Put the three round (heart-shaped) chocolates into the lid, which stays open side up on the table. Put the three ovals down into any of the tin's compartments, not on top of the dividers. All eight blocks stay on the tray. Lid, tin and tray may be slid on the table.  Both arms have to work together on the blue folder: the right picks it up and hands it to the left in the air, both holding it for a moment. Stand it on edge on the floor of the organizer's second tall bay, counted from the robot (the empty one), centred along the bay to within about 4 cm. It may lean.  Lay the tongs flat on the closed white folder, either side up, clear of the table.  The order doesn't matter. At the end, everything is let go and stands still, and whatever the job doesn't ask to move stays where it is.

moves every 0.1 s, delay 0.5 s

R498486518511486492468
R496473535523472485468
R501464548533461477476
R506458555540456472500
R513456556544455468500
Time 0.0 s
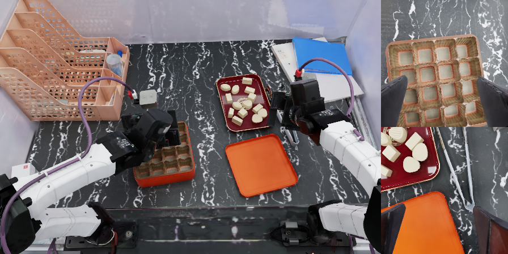C558 R566703387501571570599508490092 L468698373503557582599489504092

R514455556547453465500
R519463554546454464500
R521470552544455463500
R522477550541457465500
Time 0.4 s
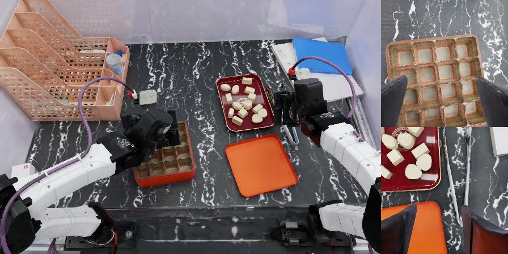C558 R566701393492563578599497512060 L468698373503557582599489504092

R520480548538458467500
R520484550536459470500
R523481555536460472500
R533480565535465474500
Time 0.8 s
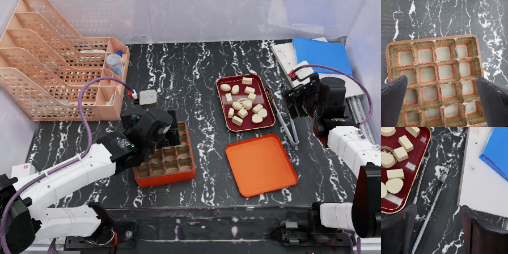C558 R575697407475540588584463541060 L468698373503557582599489504092

R541485570533470477500
R536490564528478481500
R528496554523484485500
R510508536515488490500
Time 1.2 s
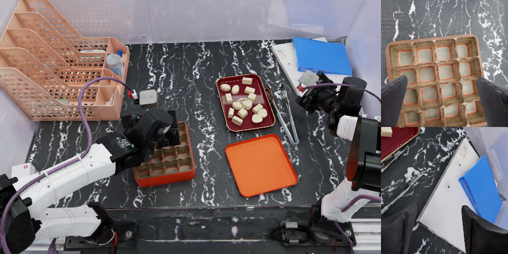C558 R586703420454529584555436553060 L468698373503557582599489504092

R500515527511491494500
R495517520507493497500
R493516517505495498500
R492509516505495498500
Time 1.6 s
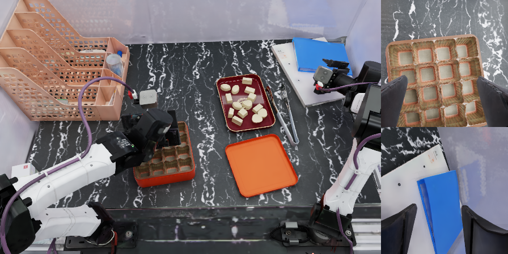C558 R600704440441520578532417546060 L468698373503557582599489504092

R491502516506495498500
R493496513506496498500
R494494510505496499500
R494494506504497499500
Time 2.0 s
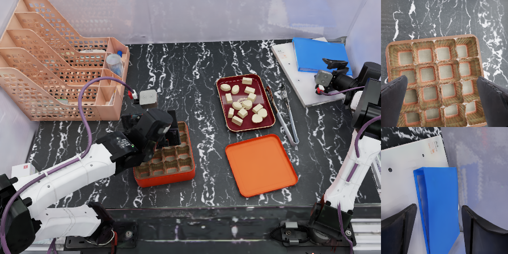C558 R604714448437518575524412541060 L468698373503557582599489504092

R494495506503497499500
R494495505503497499500
R494495505503497499500
R494495505502497500500
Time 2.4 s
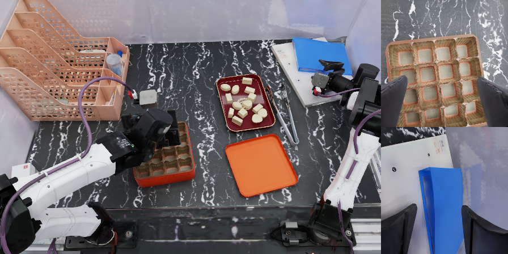C558 R603717451436517575523411540060 L468698373503557582599489504092

R496495503
R498496502
R500497500
hold
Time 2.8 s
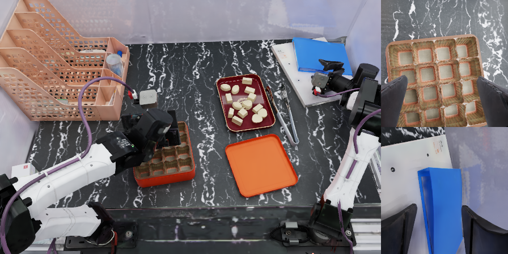C558 R603717452435517574522411540060 L468698373503557582599489504092

hold
hold
hold
hold
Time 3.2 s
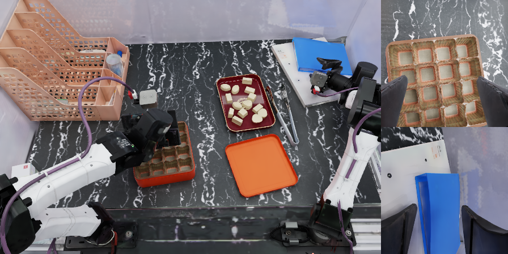C558 R601716453434516573521410539060 L468698373503557582599489504092

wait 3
R504500507504505493500
R506501515507509486500
R505502519507512483500
R502504521506514482500
R502504520504515483500
R505505519503516484500
R501504516502513487500
R495504514502510489500
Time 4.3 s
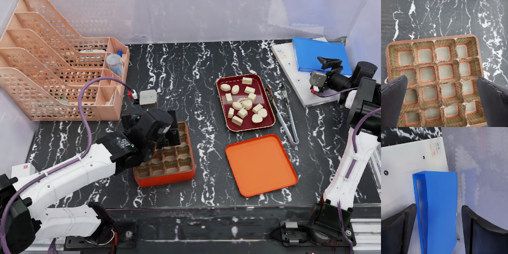C558 R602716454436517575518408536060 L468698373503557582599489504092

R495503510501507492500
R498502506501505495500
R503501504500505497500
R506501502500504498500
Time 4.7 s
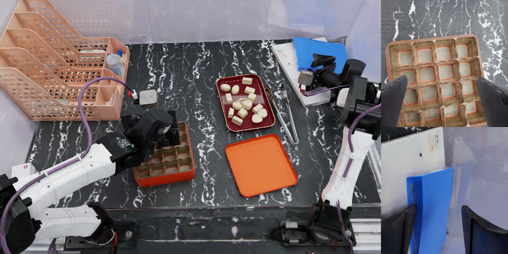C558 R600718459447522582507405530060 L468698373503557582599489504092

R506501502500504498500
R504501502500503498500
R503501501
hold
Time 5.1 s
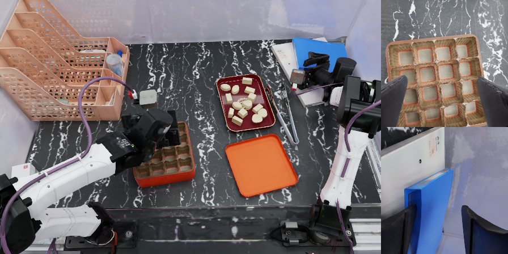C558 R597718462452524584502404529060 L468698373503557582599489504092

hold
hold
hold
hold
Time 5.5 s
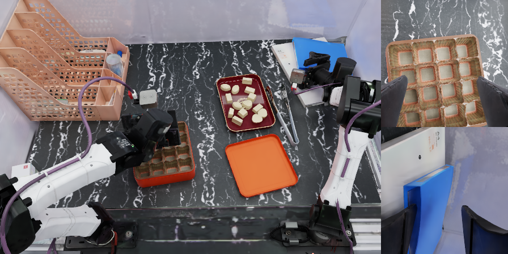C558 R599718462454525585502404529060 L468698373503557582599489504092

hold
R499496501502499500460
R499492501504499500460
R500489502506499500460
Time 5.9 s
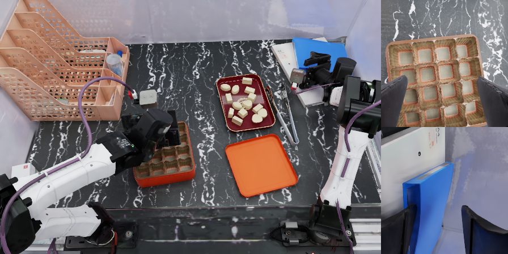C558 R599718462456525586501404529060 L468698373503557582599489504092

R500486502507499500477
R500486502508499500482
R499486501508499500495
R499492499506500501500
R499492499506500501500
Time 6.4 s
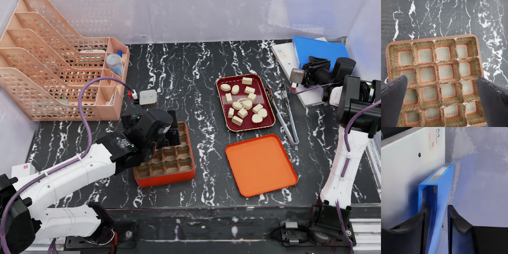C558 R599718462456525586501404529020 L468698373503557582599489504092

R498498497502500505500
R498506496498500509498
R496497493493501518499 L503493507506506509460
R494486491489502526499 L506485514512513517460
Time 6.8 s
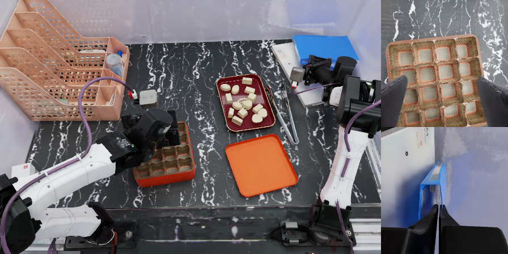C558 R599714463456520587499403522002 L468698373503557582599489504092

R491456489488502536499 L509483518516517525468
R488424488489503544499 L510483519518519529495
R484401487490504550499 L510485518519518531500
R480396485490504555499 L509485517519517532500
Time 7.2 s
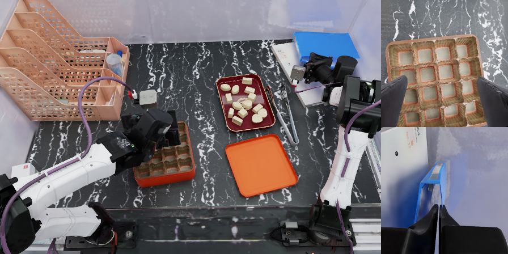C558 R599712464456517588502402520002 L468698373503557582599489503087

R473410482487503559499 L509482516520516532500
R469427482483502561499 L509479515520514533500
R463439479480502563499 L508477513520513533500
R460442477479502564499 L508476512521512533500
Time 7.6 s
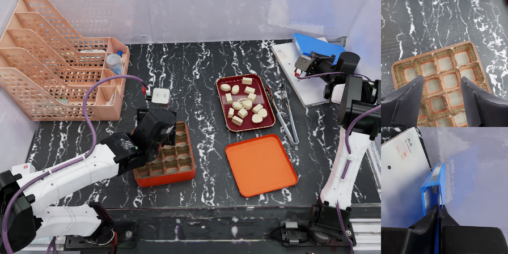C558 R599705463456514589532410530002 L471695377507548587599509487051

R455445473479502564499 L506476510521510533500
R451451469478502564499 L506475508521509534500
R447465466477502564499 L506473505521508534500
R446475465475503564499 L506472503521506534500
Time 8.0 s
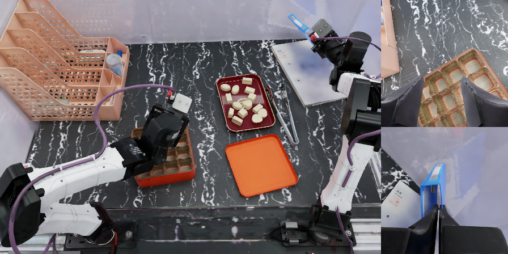C558 R592681459455502589572441537002 L474692380511537592587540473051

R444485465475504564499 L505471501520505534500
R444489465475505564499 L505471499520504534500
R443493465476506564499 L505475496518503532500
R444493465478507563499 L506479494517503530500
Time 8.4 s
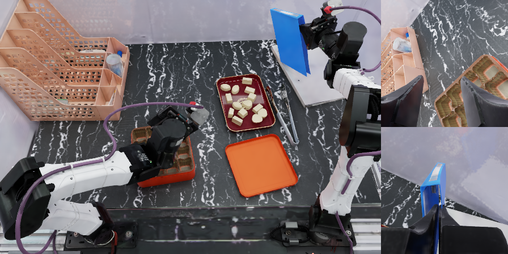C558 R577668453457497590590497543002 L477688382514526596566570471051

R444496464480508560499 L505487494513502524500
R444497465482509558499 L503493494509501519500
R442501464484508551499 L501494496506500511500
R441505464485506545499 L500495498504499505500
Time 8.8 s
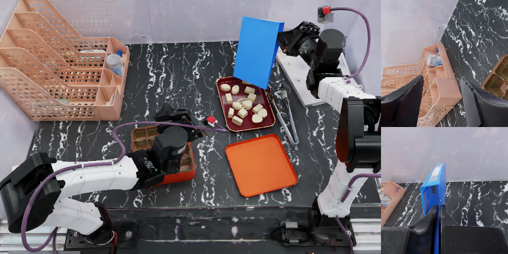C558 R557669443460501591576556533002 L480683382516514598536591481051

R452502469490504534499 L499496499503499502500
R464499476493503526499 L499498500
R485492490498504518499
R499490499501505513499
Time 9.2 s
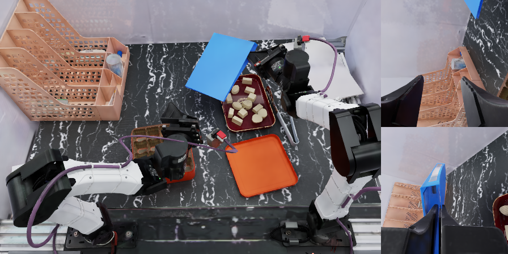C558 R534679431462510592540591507002 L482680380518508598512599490051

R507490504503505509499
R508490503503504507499
R507491502504503506499
R506491501504503505499
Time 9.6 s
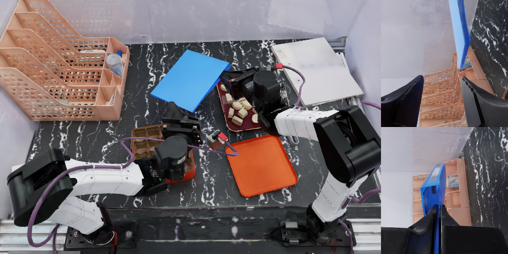C558 R515686419458515589516598490002 L482679380517506598509599492051

R505491501504502505499
R503491502503501504499
R502492502503501503499
R500495500
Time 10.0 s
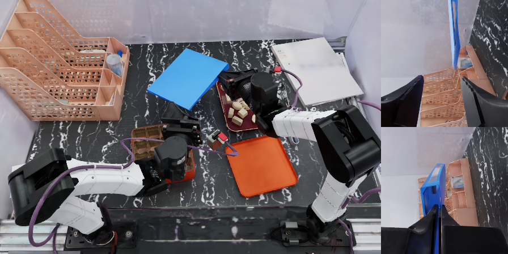C558 R514685419459515590511599489002 L482679380517506598509599493051

hold
hold
R500503500
R500503500
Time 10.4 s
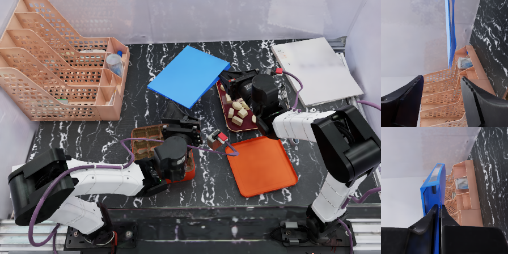C558 R515684419460511591506599491002 L482679380517505598509599493051

R500503500
R500503500
R500503500
R500503500
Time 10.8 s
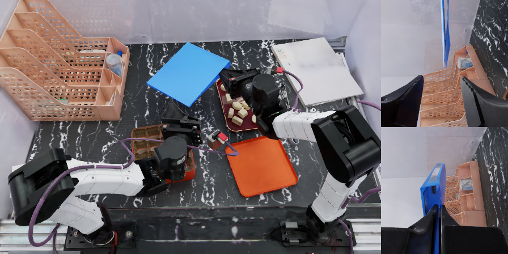C558 R515682419461509592505600492002 L482679380517505598509599493051

R500503500
R500503500
R500502500
R500502499
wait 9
L505501508
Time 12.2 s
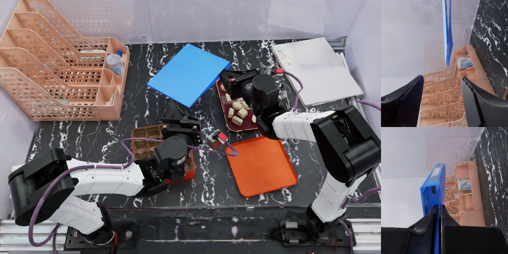C558 R515683419461510591505600492002 L482679380517505598509599493051

L510501516
L513501525
L515494531502499497500
L512484535503499493500
L511481535504500492500
L507481532504499493500
L505481531505499494500
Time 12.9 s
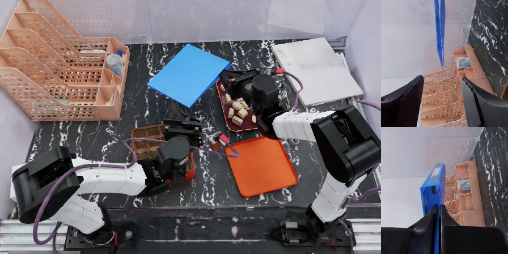C558 R515683419461510591505599491002 L483683381516509598504599491051

L505482522505499494500
L504481515505500494500
L504479510505501494500
L504478508505501494500
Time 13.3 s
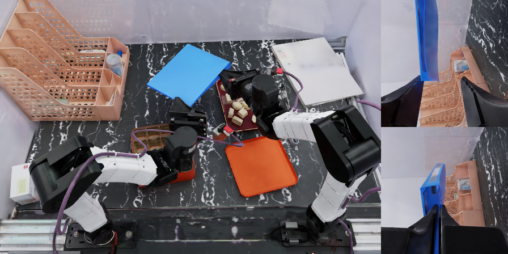C558 R515683419461510591505599491002 L485685389514511598503599489051

L504478508505500495460
L503478508505500495460
L503480507504500495460
R500496501 L502489504502500497487
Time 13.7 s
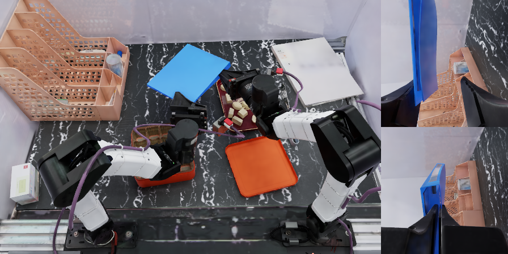C558 R515683419461510591505599491002 L485686394512511599504599489051

R499497500 L501493502501500498492
R499498500 L501493501501500499493
R498498500 L501494501501500499493
L500495500
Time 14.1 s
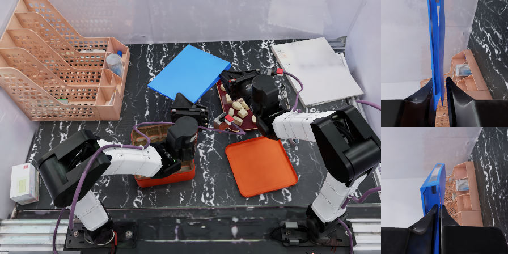C558 R516684419461511592507599491002 L486684395513508599506599491013

L500496500
L500496500
L500496500
L500497500
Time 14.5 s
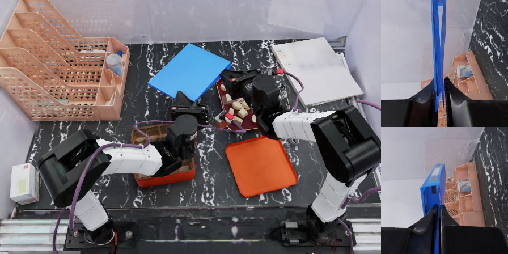C558 R516683419462510592505599491002 L486682396513508599507599491008

L499497500
L499497500
L499497500
L500497500
L500497500
L499497500
L500498499
L500498499
L500498499
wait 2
R500502500
R500502499
R500502499
R500502499
R500502500
R500503500
R500502499
R500502499
R500503500
R500502500499500499514
R501502500499500499510
R501502500499500499508
hold
L500502500
L500503500
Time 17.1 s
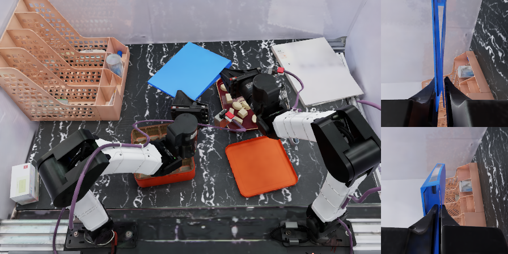C558 R516682420462509592505600492002 L486681396513507599507599492008

R504500491 L500502500
R508499483498500500500 L499502500
R512508470497499493500 L499502500
R515520461495498486500 L500504500
